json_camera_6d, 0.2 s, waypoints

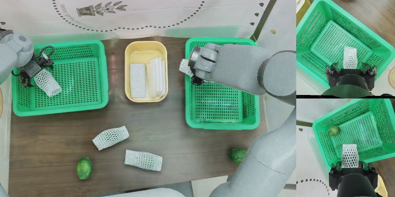R 177 -98 1216, 4 -2 100, -32 95 3, 61. L -392 -77 1275, 1 24 97, -73 67 -15, 89. Camera 1325, 0 -22 -98
{"right": {"position": [0.177, -0.098, 1.216], "rotation": [0.945, 0.325, -0.027, -0.324, 0.945, 0.034], "gripper": 0.061}, "left": {"position": [-0.392, -0.077, 1.275], "rotation": [0.686, 0.706, -0.179, -0.728, 0.668, -0.155], "gripper": 0.089}}

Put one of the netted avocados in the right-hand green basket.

{"right": {"position": [0.227, -0.145, 1.244], "rotation": [0.984, 0.179, -0.014, -0.178, 0.983, 0.048], "gripper": 0.046}, "left": {"position": [-0.392, -0.078, 1.275], "rotation": [0.687, 0.705, -0.177, -0.726, 0.670, -0.155], "gripper": 0.089}}
